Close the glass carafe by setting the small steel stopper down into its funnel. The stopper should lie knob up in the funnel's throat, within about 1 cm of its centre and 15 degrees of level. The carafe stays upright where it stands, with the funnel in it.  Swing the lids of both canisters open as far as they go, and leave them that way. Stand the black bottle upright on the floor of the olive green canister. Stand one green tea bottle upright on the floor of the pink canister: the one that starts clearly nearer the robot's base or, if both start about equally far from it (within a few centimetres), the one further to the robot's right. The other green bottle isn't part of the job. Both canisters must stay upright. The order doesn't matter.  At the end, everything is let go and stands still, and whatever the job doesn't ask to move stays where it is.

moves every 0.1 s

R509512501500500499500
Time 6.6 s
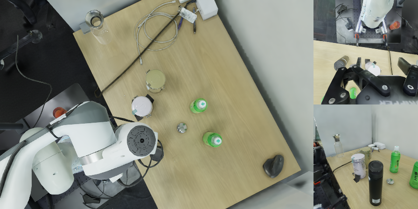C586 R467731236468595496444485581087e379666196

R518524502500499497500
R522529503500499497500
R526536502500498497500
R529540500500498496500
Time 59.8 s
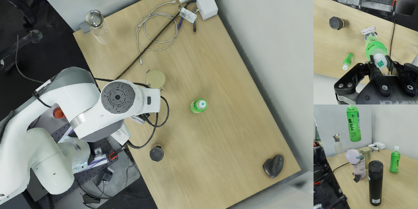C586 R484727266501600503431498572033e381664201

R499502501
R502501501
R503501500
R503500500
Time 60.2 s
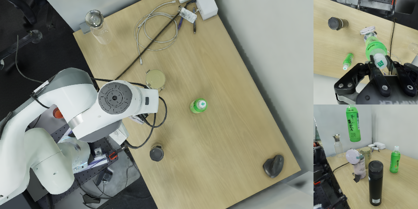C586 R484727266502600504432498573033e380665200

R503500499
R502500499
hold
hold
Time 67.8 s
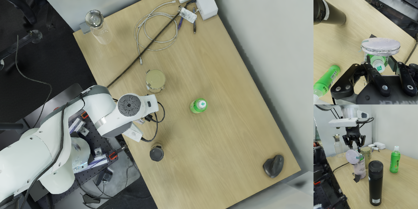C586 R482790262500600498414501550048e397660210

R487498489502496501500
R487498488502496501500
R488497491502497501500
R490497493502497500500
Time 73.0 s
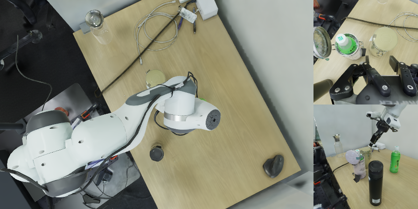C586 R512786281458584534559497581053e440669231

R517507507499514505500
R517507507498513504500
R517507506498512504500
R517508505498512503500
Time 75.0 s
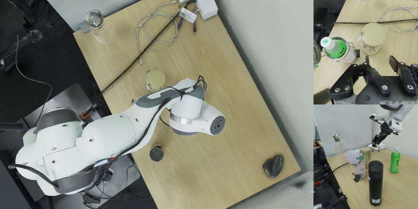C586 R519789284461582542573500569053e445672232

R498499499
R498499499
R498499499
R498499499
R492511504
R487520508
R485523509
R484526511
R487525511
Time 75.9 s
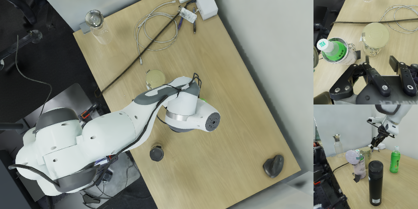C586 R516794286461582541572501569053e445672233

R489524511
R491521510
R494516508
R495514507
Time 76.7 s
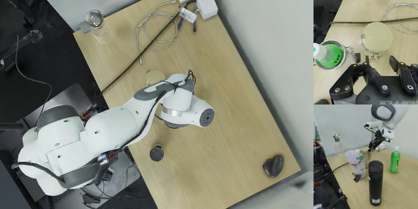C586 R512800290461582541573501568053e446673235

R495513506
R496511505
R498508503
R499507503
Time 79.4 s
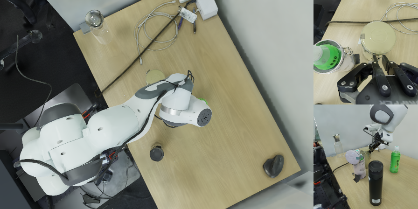C586 R511803291461582542573500569019e446674236

R498487502490500492490
R496482503486500488490
R492479503483501485490
R490478502482501484490
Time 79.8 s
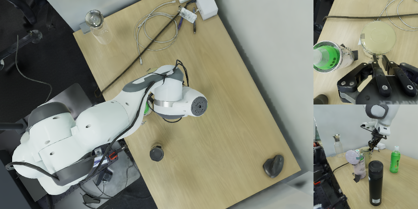C586 R512799293470590532572499569019e440671236

R488478501482502484490
R487479500482502484490
R487480500482502484490
R487481501482502484490
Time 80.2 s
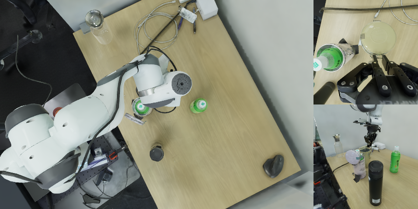C586 R509793296486598515572500570019e430666235

R488482502482502484490
R488483503483502484490
R488484504483502484490
R488485506483502484490
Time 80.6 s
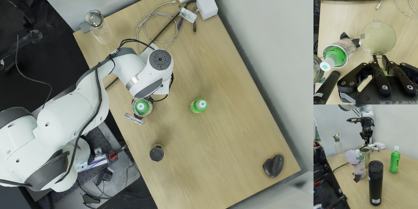C586 R506788298501600498572500570019e424664234

R488486507483502483490
R487487507483502484490
R487487508483502484490
R488489508482502484490
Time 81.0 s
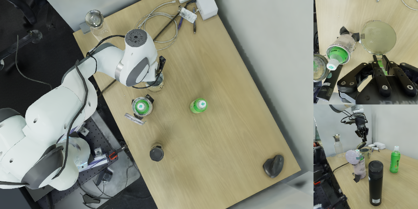C586 R502784302517597483572499569019e420663234

R489489509482502483490
R491490510481502483490
R492492512481502483490
R494494515481501483490
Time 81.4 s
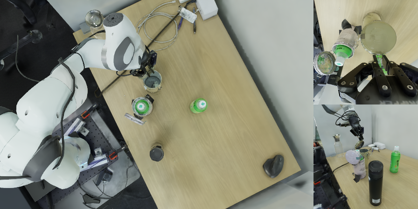C586 R497782303530590469572500569019e418663237

R496495517482501483490
R501497514487501487490
R502499513488502487490
R504499512488502488490
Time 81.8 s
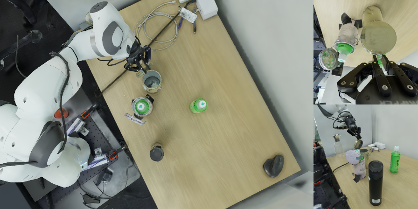C586 R493780307542579456572500569019e419666243

R503500512488501488490
R504501512491501491490
R504501512491501491490
R504501511492501491490
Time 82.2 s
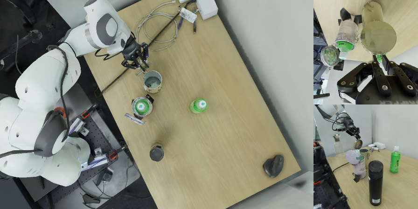C586 R491780309547572450572501569019e419668249

R503502511491501490490
R501502512491501490490
R502502511492500492490
R504502509494500494490
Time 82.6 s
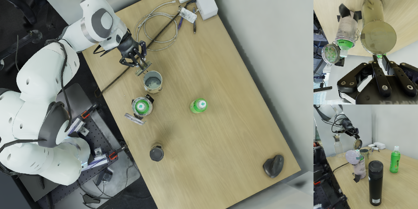C586 R490780310552566445573500569019e420670253

R506502507496500496490
R507502506497501497490
R507502505498501497490
R507502505498500497490
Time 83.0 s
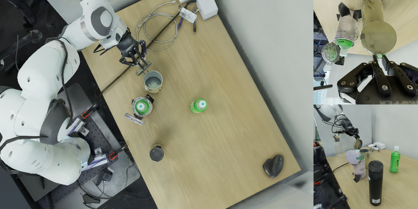C586 R490780311553564444573501569019e420671255

R506502505499500497490
R504502503
R502502502
R502502501
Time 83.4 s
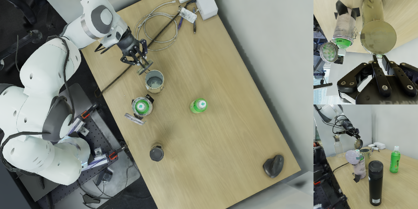C586 R491780312554562443573500569019e421672256

R501502501
R500502500
R500502500
R500502500
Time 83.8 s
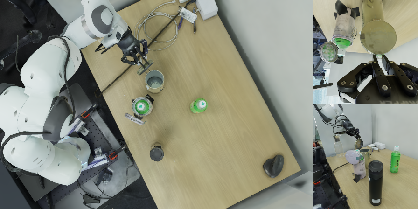C586 R492780312554562443573500568019e421672256

R499502500
R499502501
R499502501
R499502501
R499502501
R499502500500500501521
R499502500500500501521
R499502500500500501521
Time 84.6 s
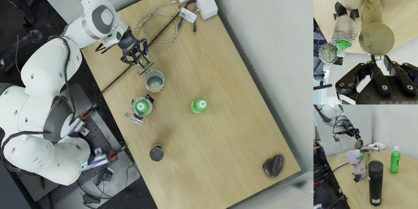C586 R492780312554562444573499569032e421672257

R499499498499500500512
R499498497
R499496497
R499496497
R499496497
R499496497
R499496497
R499496497
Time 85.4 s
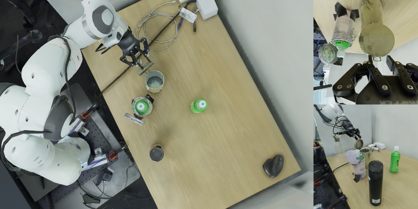C586 R492781312554562443573500569040e421672257

R499497498
R497480501500501501500
R495463503501501502500
R496463490505503505500
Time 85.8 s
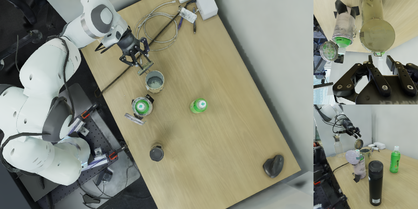C586 R492776312554562443574499568040e420671255

R497469476508505508500
R500480462509506510500
R503491451510506511507
R504500449511506512507
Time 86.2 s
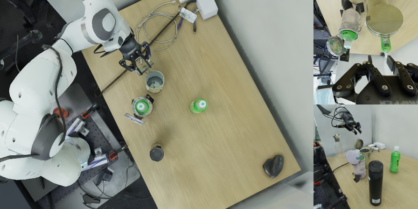C586 R492769302545569443579499562044e418666245

R503504449513506512505
R501504464510503509500
R500505465511503508508
R500505465512503508508
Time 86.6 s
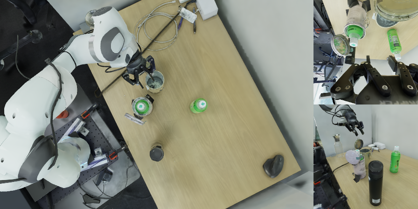C586 R494770289537576447583499556052e415662234

R501507459513504509505
R501504469511503508500
R502504467511503508507
R501504466512504508507
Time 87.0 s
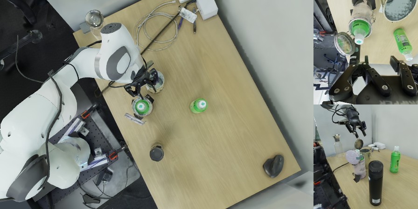C586 R495771278529583451586500551059e411660225

R503505461514504508506
R502504470512503506500
R503503469513503506508
R502503467513504506507
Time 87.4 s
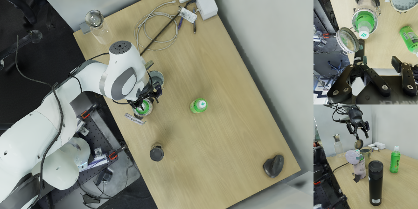C586 R496773267522588458589500546067e408660218

R503504462515505507506
R503503472512503506500
R504503470513503505507
R504503469514503505508
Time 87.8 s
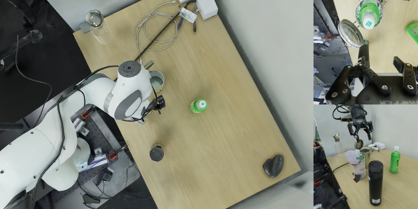C586 R498774256514592465592501540074e404660211

R505504463515505505507
R504502472513503504500
R505501470513504503508
R505501469514504503508
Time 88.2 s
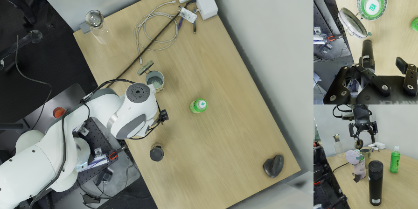C586 R499775245509596473594501535083e401660205

R507503463516505504505
R506502472513503503500
R507501470513504502500
R507501471513504502500
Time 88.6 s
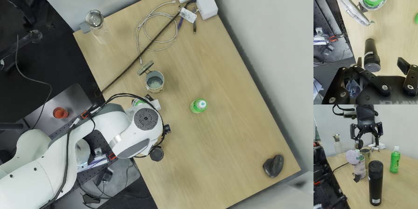C586 R500777234504598483596502529085e398661200

R508501469514505502500
R508501471513504501500
R508500475511503500500
R507500480509502500500
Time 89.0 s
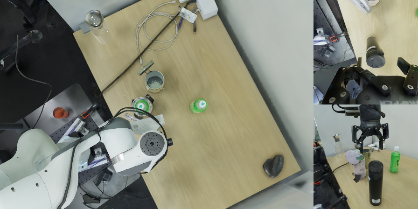C586 R501777225500600491597502525085e396662198

R507500484507501500500
R507500487506501499500
R507499489506500499500
R507498490506500499500
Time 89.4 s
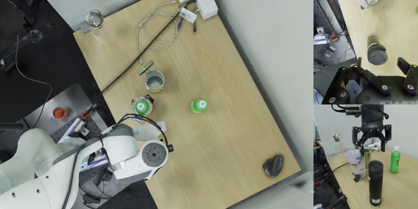C586 R501778221499600495597502523085e396662197

R507498490505500499500
R508498489505501499500
R508498489505501498500
R509497492505500498500
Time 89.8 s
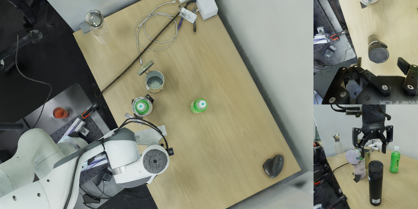C586 R501779218499600497598502522085e396663196

R508497495504500498500
R507496497504500498500
R507496498503500498500
R507496499503500498500
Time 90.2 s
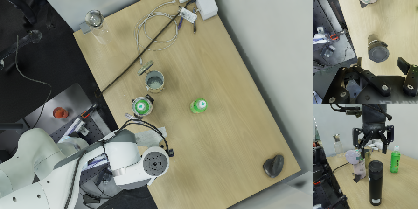C586 R501779217499600498598502522085e395663196

R507496498503500498500
R506497498
R505497498
R503498499
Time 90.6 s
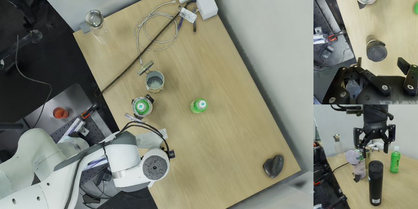C586 R503778217500600500598500522085e395663195

R502499500
hold
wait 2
R501515499
R501527498
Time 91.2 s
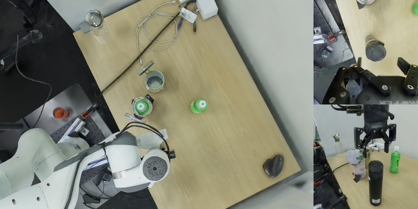C586 R503778217501600501598499522085e396663196

R500532498
R498536499
R497534501
R498531502
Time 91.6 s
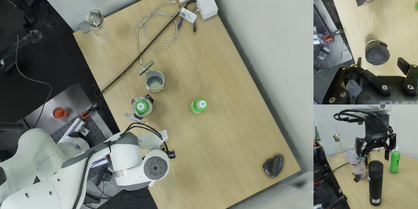C586 R504787216501600500598499522085e401662199

R498527502
R498520502
R497517502
R497515502
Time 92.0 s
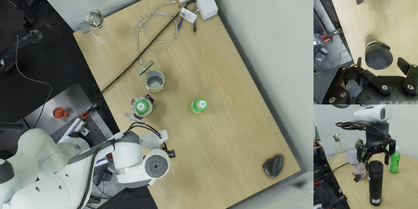C586 R504792216501600500598499521085e405661201

R497515502
R496515502
R496516503
R496515503
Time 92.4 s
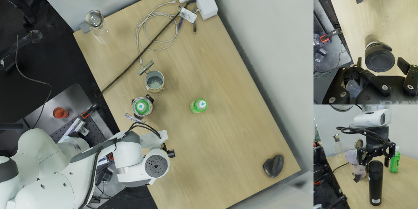C586 R504794215501600500598499521085e407661202

R496512503
R497509503
R497506502
R497505503
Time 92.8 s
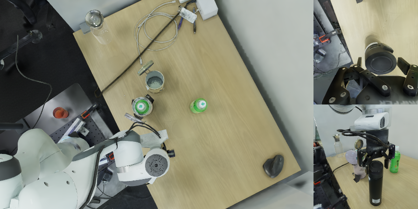C586 R504796216501600500598499521085e408661203

R497505502
R497504503
R497504502
R497503502
R498502501
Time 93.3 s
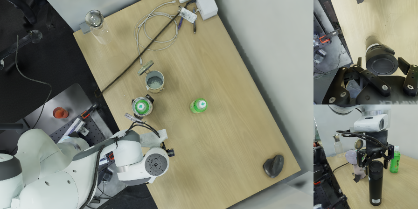C586 R503797216500600500598500522085e409661203

hold
hold
hold
hold
R500499500500500500460
